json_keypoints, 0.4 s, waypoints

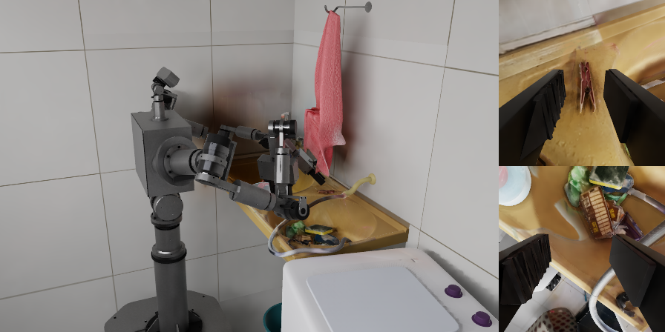R 349 -213 114, 22 14 -97, 64 -77 3, 57. L 642 -13 59, 59 -41 -70, -49 -87 9, 37. Camera -333 -1597 795, 35 87 -34, 93 -37 0
{"right": {"points": [323.1, -229.4, 229.8, 324.8, -183.1, 112.7, 373.8, -242.0, 115.2]}, "left": {"points": [571.2, 35.7, 142.8, 628.0, -37.7, 61.7, 655.7, 11.4, 56.4]}}

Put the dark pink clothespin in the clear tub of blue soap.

{"right": {"points": [323.2, -229.5, 229.9, 325.0, -183.3, 112.8, 373.8, -241.8, 115.3]}, "left": {"points": [598.5, 13.8, 110.4, 656.3, -58.2, 29.2, 681.3, -11.1, 22.9]}}
